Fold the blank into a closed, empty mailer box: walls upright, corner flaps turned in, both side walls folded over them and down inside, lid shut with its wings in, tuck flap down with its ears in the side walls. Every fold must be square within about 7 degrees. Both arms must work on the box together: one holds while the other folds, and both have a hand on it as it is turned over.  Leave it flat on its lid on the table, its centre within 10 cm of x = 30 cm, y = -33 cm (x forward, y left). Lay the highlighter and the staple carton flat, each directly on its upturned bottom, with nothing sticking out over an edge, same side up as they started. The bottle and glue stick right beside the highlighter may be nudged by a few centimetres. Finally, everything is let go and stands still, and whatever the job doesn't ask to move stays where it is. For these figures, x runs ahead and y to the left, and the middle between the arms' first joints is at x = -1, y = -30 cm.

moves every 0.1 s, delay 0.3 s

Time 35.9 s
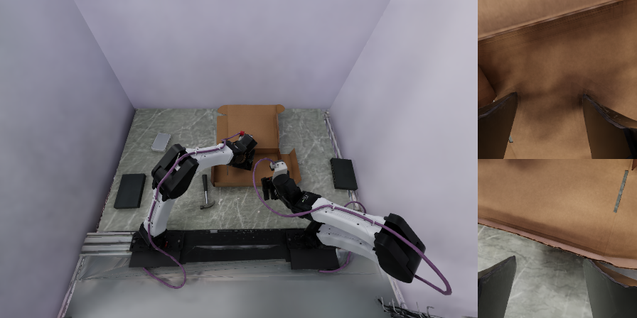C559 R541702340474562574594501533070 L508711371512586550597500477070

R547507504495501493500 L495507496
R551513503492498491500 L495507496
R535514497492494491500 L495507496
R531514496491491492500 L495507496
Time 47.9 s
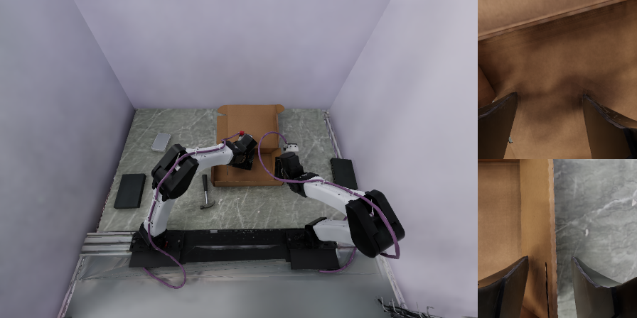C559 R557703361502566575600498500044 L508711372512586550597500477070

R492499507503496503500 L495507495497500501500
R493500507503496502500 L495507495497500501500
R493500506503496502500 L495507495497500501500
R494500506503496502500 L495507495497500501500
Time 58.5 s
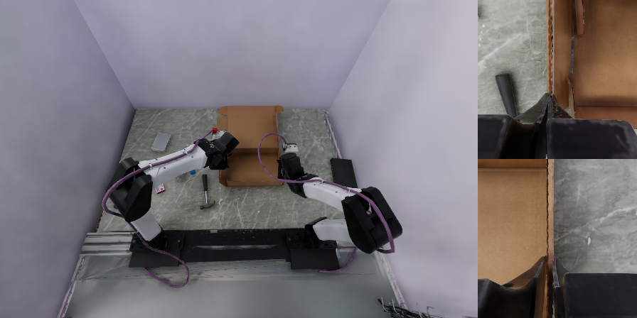C559 R556704363499564577600498503008 L486689358498585553600500504001

L507498500
L508498500
L507499500
L506499500
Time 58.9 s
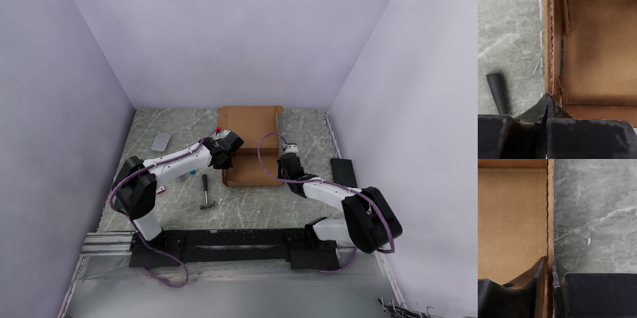C559 R556704363499564577600498503008 L490689359498585553600500503001

L504499500
hold
L498499500
L496499500
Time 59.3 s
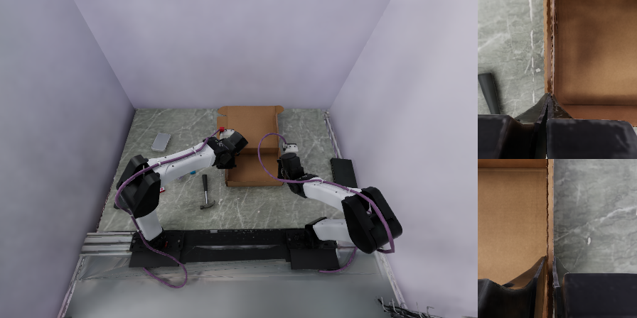C559 R556704363499564577600498503008 L493688359499585553600500503001

L496499500
L496499500
L497499499
L498499499
hold
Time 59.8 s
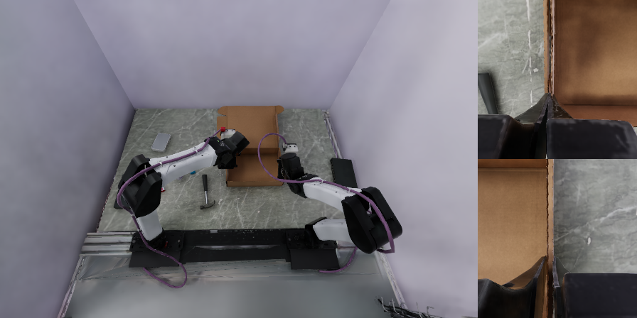C559 R556704363499564577600498503008 L493688359498585553600500504001

hold
L506500500500499500540
L514500501500499500540
L520500502500500500537
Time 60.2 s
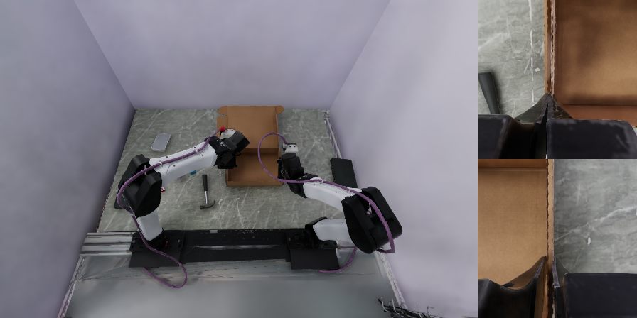C559 R556704363499564577600498503008 L493688359497585553600501504001

L523502501499501500506
L523502500
L521502500
L520507502
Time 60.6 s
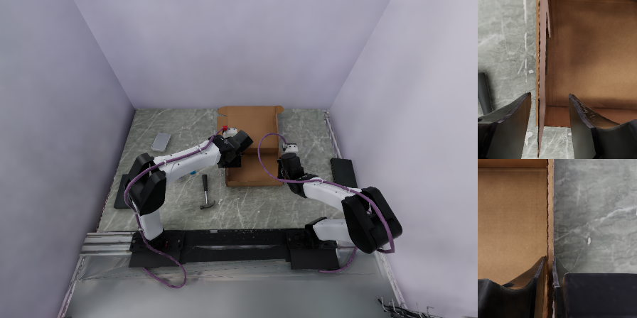C559 R556704363499564577600498503008 L497688360496584553600500507044

L519513502
L515519503
L512522504
L508520504
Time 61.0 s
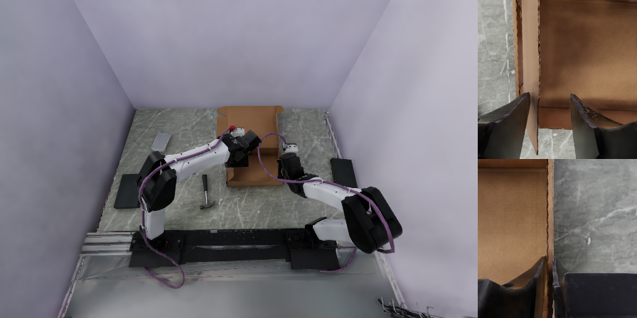C559 R556704363499564577600498503008 L503689361496585553600500507044

L507517506502503498500
L506496505502503498500
L503479503501503499500
L495470501501503499500
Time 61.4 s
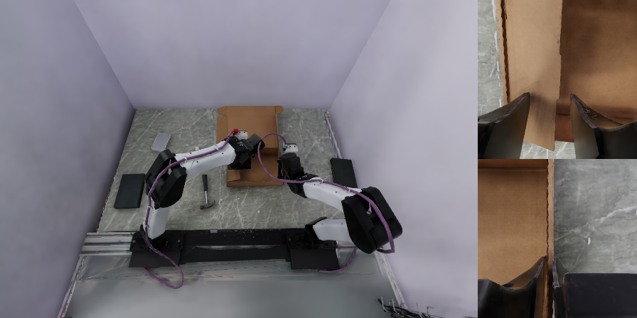C559 R556704363499564577600498503008 L505694361494586551600502508044

L488466501501503499500
L471478496500503501500
L458483496500503501500
L459495497500503500500
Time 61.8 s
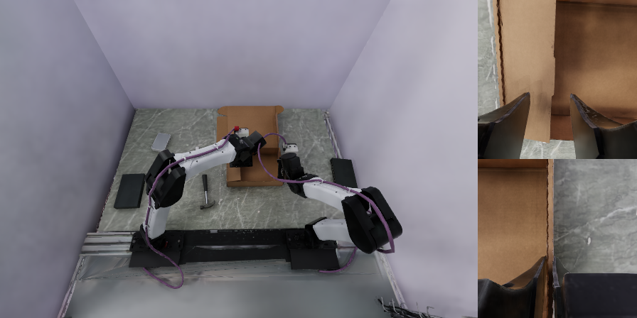C559 R556704363499564577600498503008 L507691362496585553600500508044

L470505499500504499500
L489516501501505498500
L500524501501506497500
L505524501501506496500
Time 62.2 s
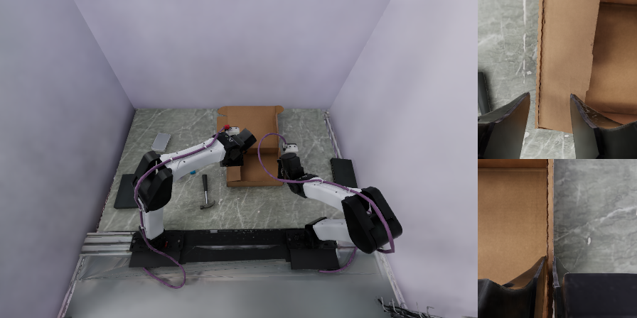C559 R556704363499564577600498503008 L495688361492585552599503510044

L506522503502506496500
L507519503501506496500
L506515502501506497500
L505514502500505497500
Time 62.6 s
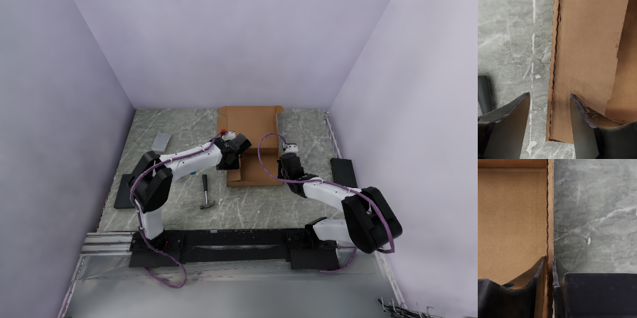C559 R556704363499564577600498503008 L492696361492585552599503510044

L504516501499505498500
L503518499499505499500
L502519499498505499500
L502519498498505499500
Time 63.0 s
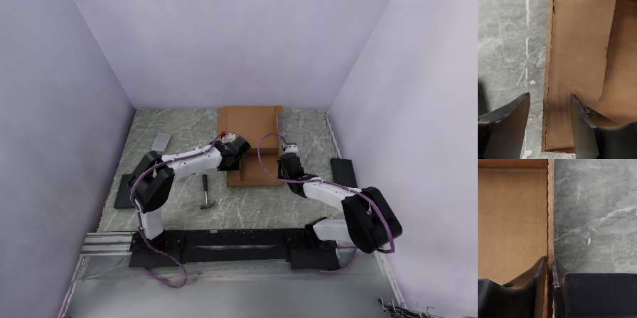C559 R556704363499564577600498503008 L493698361494584554600501509044

L502518498498505499500
L502516498498505499500
L502513498498505499500
L502511498498505499500
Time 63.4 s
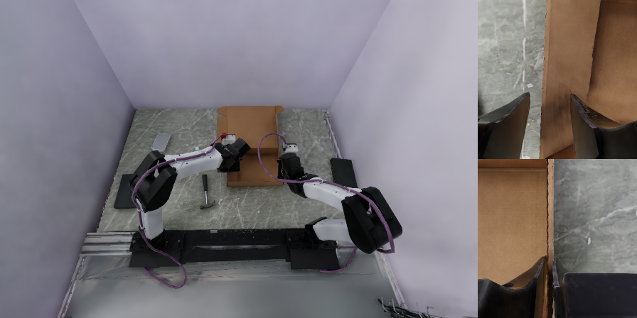C559 R556704363499564577600498503008 L494701362494584554600501510044

L502510498498505499500
L501509497498505500500
L500508497498504500500
L500505499499503500500
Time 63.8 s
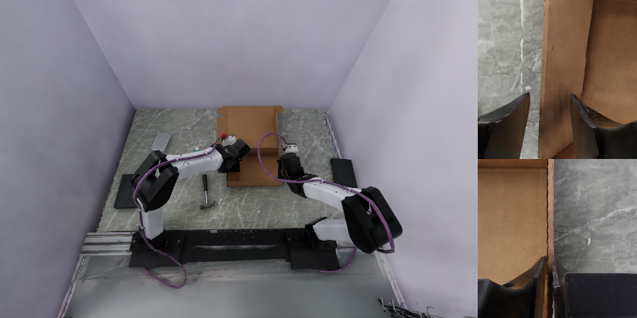C559 R556704363499564577600498503008 L494702362495584554600500509044

L500502500
hold
hold
hold
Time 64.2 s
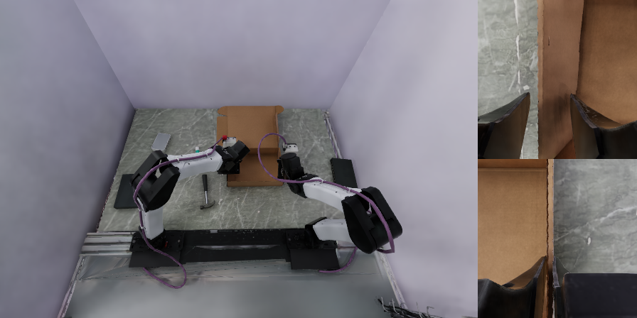C559 R556704363499564577600498503008 L494704361497585553600501505044

hold
L499500501500500500460
L498500501500500501460
L497500501500500501468
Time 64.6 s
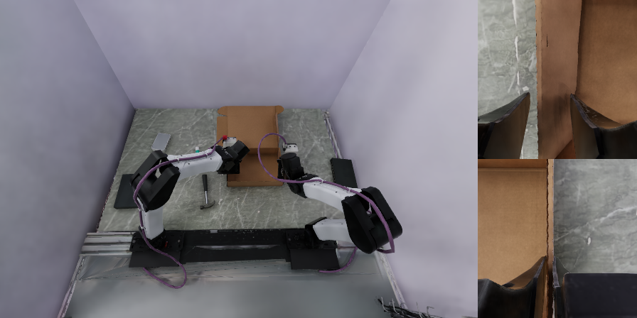C559 R556704363499564577600498503008 L494704361497585553600500505044

L501500501500500499492
L501501501500499500493
L500501501500499500493
hold
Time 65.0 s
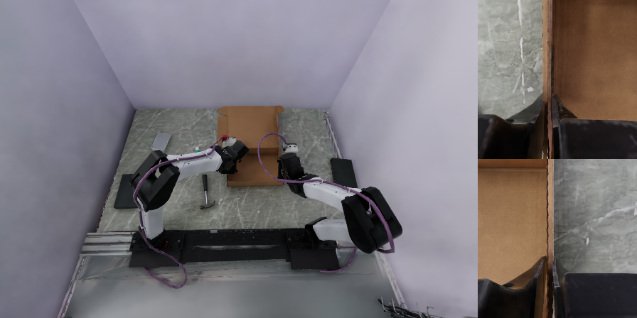C559 R557704363499563577600497503008 L493704361496585553600502504008

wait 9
R500500500500500500540 L500501501500500500540
R500500500500500500540 L500501501500500500540
R500479501500501500538 L500479502500500500540
R500451507504502500506 L502453501501500499535
R497441510505496499500 L497442512502502492531
R494439510505491498500 L490442520503503484521
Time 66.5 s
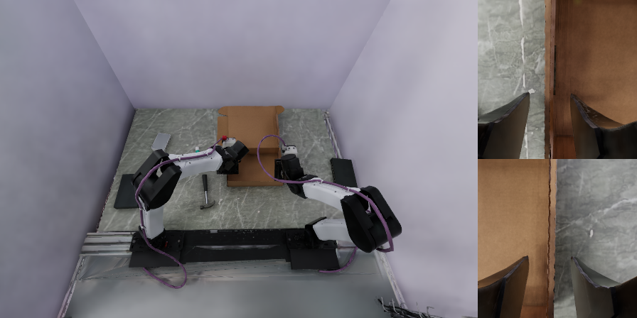C559 R557707360498568574600497505046 L492706361494585552600504505046

R490459501499481493500 L478453529503505477500
R487475492493473488500 L475462535504507472500
R485482490492467486500 L481471538505511468500
R482483491492464486500 L489474540506514465500
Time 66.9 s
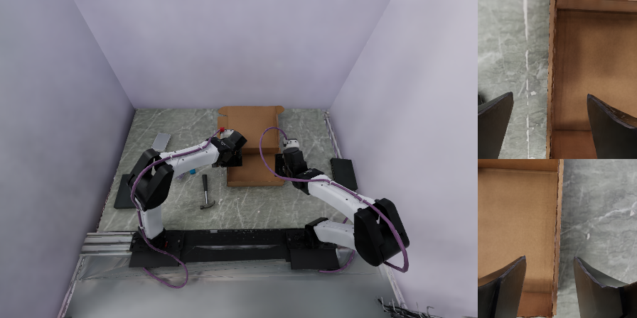C559 R555695360494568573600498510050 L491696367500585553600496507079

R481486492493463486500 L495471542508516463500
R480488492492462486500 L498466543511516462500
R480487492493461486500 L500467543511517462500
R481486492493461486500 L500472541510517463500
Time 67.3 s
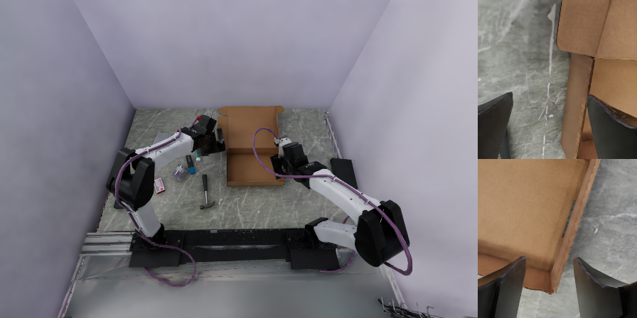C559 R551693356483577561592491537050 L477691380521582553595470510079

R481486492494461487500 L511480534509517468500
R482487491493461487500 L521479529511515473500
R483488491493461487500 L539482519512513481500
R483488491493461488500 L550486513511511487500
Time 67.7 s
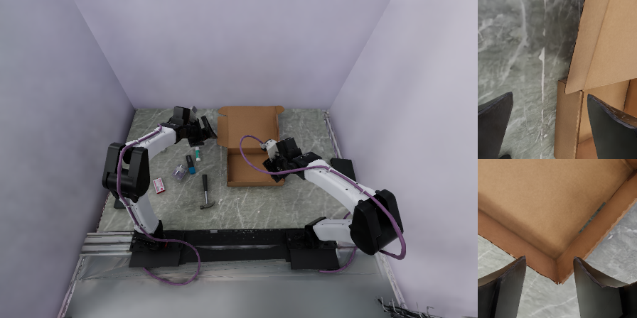C559 R545693351474587542572488568050 L470689395547569555580440506079

R483489491492460488500 L554492510510509491500
R483489490492460488500 L556496509508507493500
R484493490492461488500 L541492507508505494500
R486497490492462489500 L525485508508503496500
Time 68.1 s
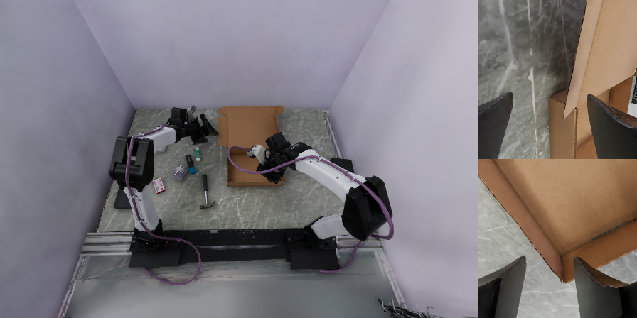C559 R540692347474594521543492590050 L474692401560559554570429500079

R492507494495472493500 L513479508508502497500
R495516499498482496500 L508478508508501497500
R497525503502490499500 L508479507507502497500
R497533505503494501500 L508479506507502497500
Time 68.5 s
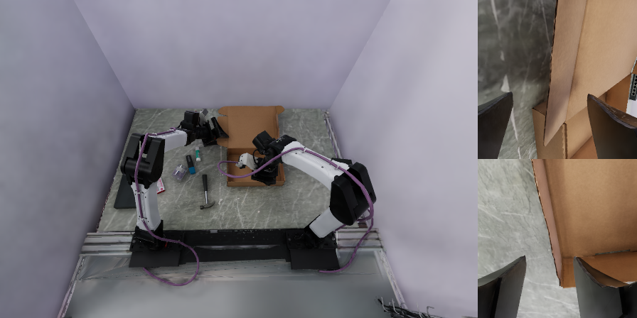C559 R535693343481598501509501600050 L485697400564557551568427496079

R495524509505495502500 L508481504506502498500
R491511513506496503500 L507484502505502498500
R489498516508497504500 L505488500503502499500
R490495515507497504500 L503490499
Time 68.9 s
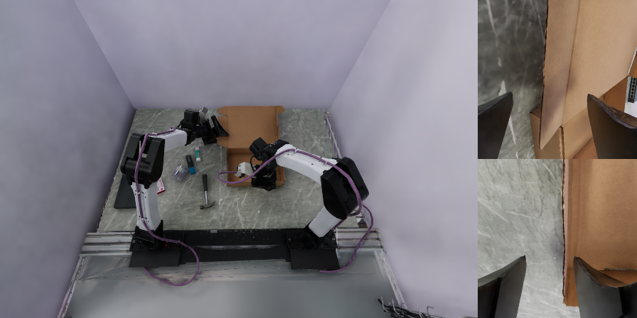C559 R537702339486599493500507600050 L485695402564555553567426494079

R492495512506497503500 L503491498
R493495511505497503500 L503492497
R494495510505497502500 L502494497
R496495508504498502500 L502495497
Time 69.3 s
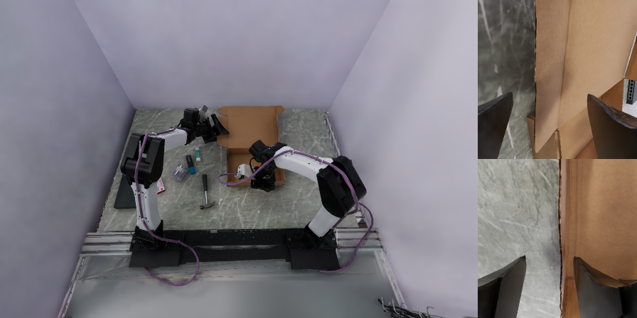C559 R536705340485599495499505600050 L486693403565553555567426492079

R497495506503499501500 L500498498
R498495505 L500501498
R499495504 L499503498
R500496503 L499504498
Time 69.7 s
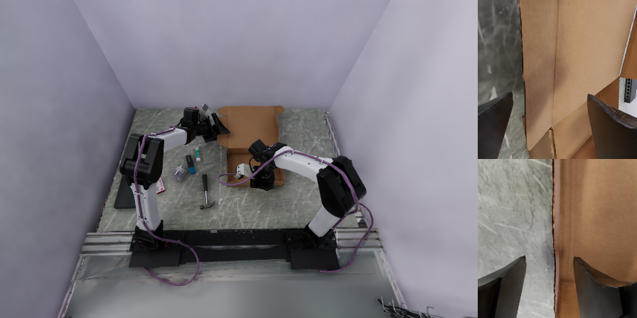C559 R535705342483599497497503600050 L487691403566552555566426491079

R501498501 L499503499
R501498500 L499503499
R501499500 L499503499
L499502500
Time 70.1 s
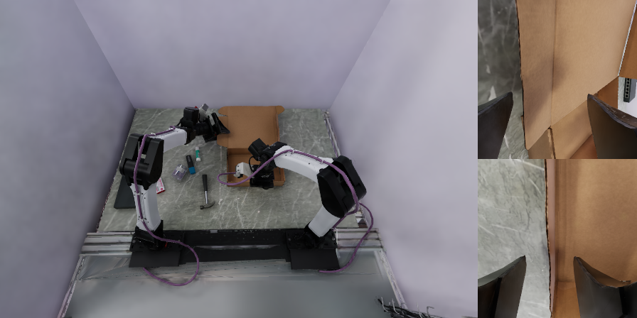C559 R534704343482598498496501600050 L487691403566552555566426491079

L500502500
hold
hold
hold
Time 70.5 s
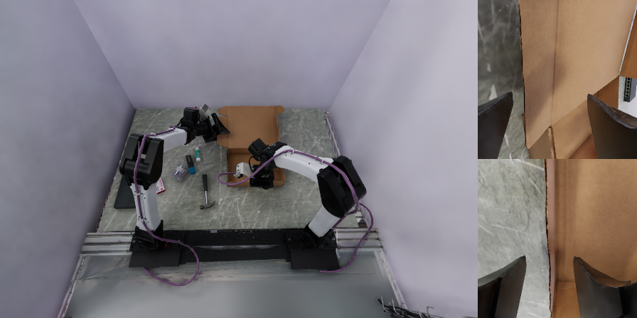C559 R534704343483598498496501600050 L487691403566552554566426491079

R500500500500500500460 L500500500501500500460
R500502501500500500460 L500499500501501500460
R500503502500500500461 L500498500501501500460
R499504502500501500489 L500497500501502500460
R499504502 L499496500501502499462
R499505501 L499495500502503499479
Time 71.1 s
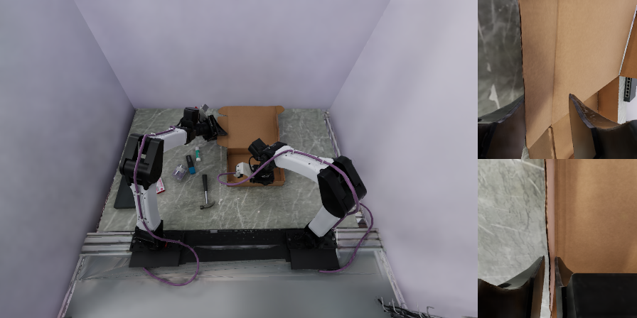C559 R534704343483598499496501600004 L487691403566552554566426491037

R500505501 L501497500501499510500
R500505501 L505495499500497520500
R500505501 L506494500500495530500
R500505500 L506494500500493535499
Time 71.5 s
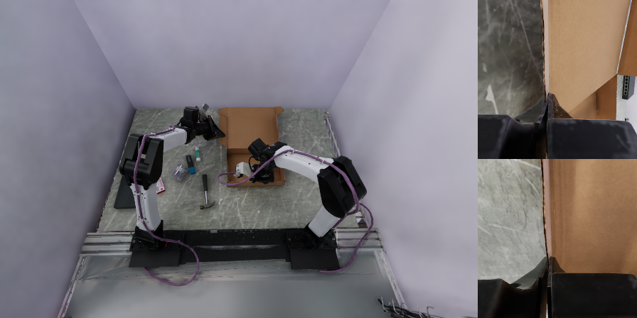C559 R534704343483599499496500600002 L487690403567552553566425490002

R499504500 L504497498500492537499
R499505500 L501502498498490537499
R498504499 L499509499497489538499
R499505499 L498516499496488538499
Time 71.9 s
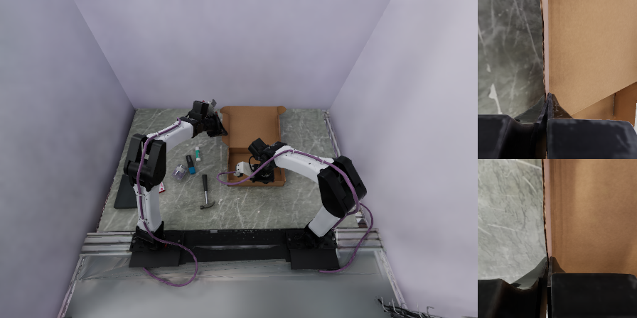C559 R534704344483599500499500600002 L491686403549567556584447490002

R499505498 L498519499495487538499
R499505498 L497520498496487538499
R499505498 L494520498496489528499
R499504498 L491519496497491518499
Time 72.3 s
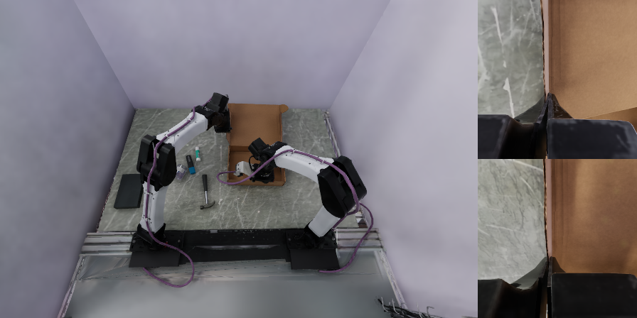C559 R534704344483599501499499600002 L495683403520579558598479495002

R499504497 L489517496497493510499
R499504497 L491515496497494506499
R499504498 L492515497498495506498
R499504498 L493516498498496505499
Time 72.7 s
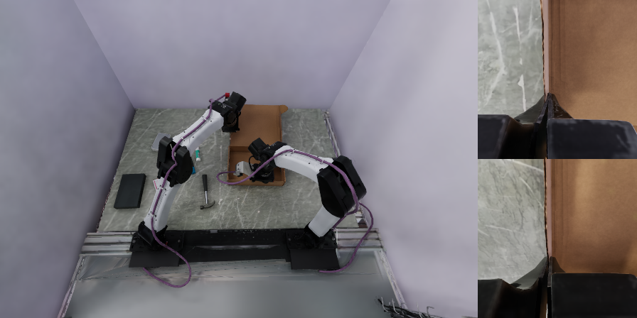C559 R534704344483599501499499600002 L496684404502581558600498500002

R499504498 L494515499498496505499
R499503498 L494514500498497504498
R499504498 L495511500498497503498
R499504498 L496505499
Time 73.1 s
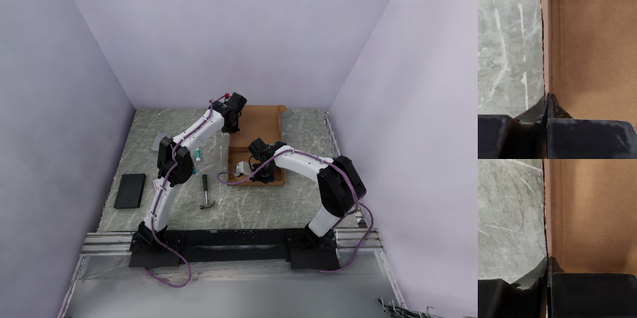C559 R534704344483599500498499600002 L495684403499582558600501501002

R500504499 L497501498
R500504499 L498501498
R500504499 L498501499
R500504499 L498501498
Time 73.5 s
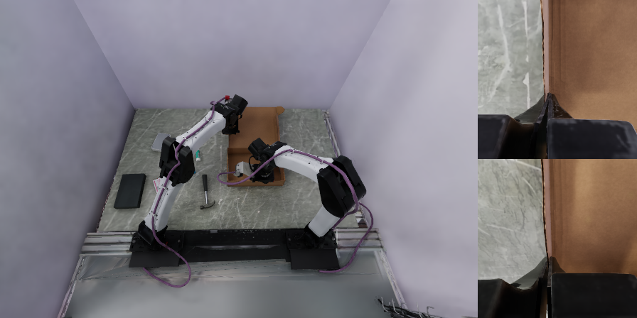C559 R534704344483599500497500600002 L494688403495582557600503504002

R500504499 L498501499
R500504499 L499501498
R500503499 L499500498
R500504499 L499500498
R500504499
R500504499
R500504499
R500503499
R500504499
R500504499
R500503499
R500504499 L500500498500501500534
R500504499 L500501499500501500534
R500503499 L500500500500501500528
R500504499 L504493506503501498500
R500503499 L506491508505501497500
R500504499 L507491508505502497500
